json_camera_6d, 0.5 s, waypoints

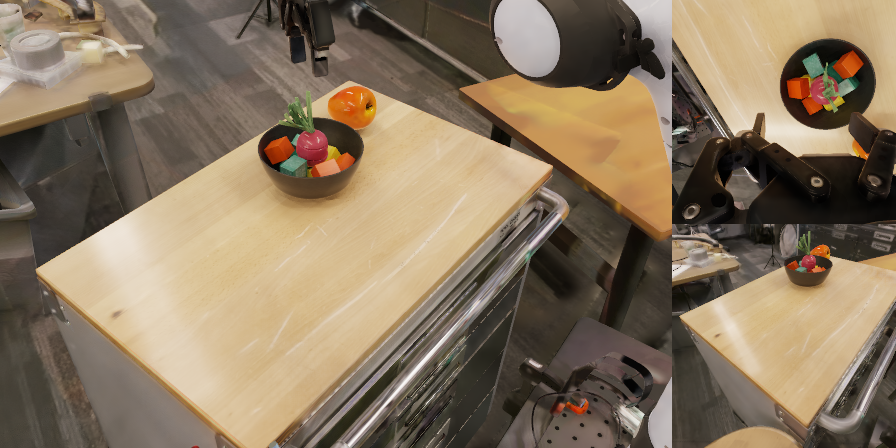R -37 -221 966, 8 88 47, -39 -41 83, 87. Camera 686, 0 -75 -66
{"arm": {"position": [-0.037, -0.221, 0.966], "rotation": [-0.918, 0.252, -0.305, -0.387, -0.406, 0.828], "gripper": 0.087}}

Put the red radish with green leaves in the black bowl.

{"arm": {"position": [-0.024, -0.216, 0.959], "rotation": [-0.921, 0.277, -0.273, -0.370, -0.403, 0.837], "gripper": 0.088}}
